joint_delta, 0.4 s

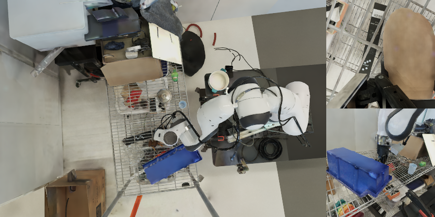R joints -9 45 19 -109 -29 150 -1, 597 116 25, 0 -1 -100, -52 85 0, 50. Camera 633 78 1524, 0 -9 -100, -100 4 0

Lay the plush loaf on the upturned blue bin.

R476426539475534449489460
